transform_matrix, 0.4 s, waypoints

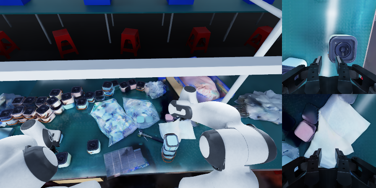R 498 -317 174, 1 -1 -100, -82 -58 0, 30. L 313 556 142, -1 0 -100, -99 -11 1, 30. Camera -61 11 1114, 65 -4 -76, -5 -100 1
right matrix: 0.575 -0.818 0.009 0.498 -0.818 -0.575 -0.010 -0.317 0.014 -0.001 -1.000 0.174; gripper: 0.030
left matrix: 0.110 -0.994 -0.005 0.313 -0.994 -0.110 0.000 0.556 0.000 0.005 -1.000 0.142; gripper: 0.030

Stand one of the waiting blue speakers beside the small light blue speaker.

right matrix: 0.840 -0.542 0.001 0.546 -0.542 -0.840 -0.011 -0.110 0.007 0.008 -1.000 0.170
